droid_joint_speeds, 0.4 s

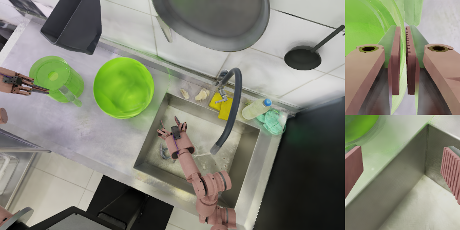R joints -57 95 90 -117 24 97 -4, 484 -62 380, 55 54 -63, 63 -77 -10, 58. L joints -115 -50 56 -108 -88 124 33, 396 467 413, 20 -58 -79, -94 -33 0, 4. Camera 357 -134 1175, 19 8 -98, 38 -92 0

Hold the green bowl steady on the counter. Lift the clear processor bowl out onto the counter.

[-0.29, -0.58, 0.28, 0.73, 1.05, -1.06, -1.48, 0.28, 0.10, 0.00, 0.02, -0.01, 0.02, -0.09, 0.05, 0.60]
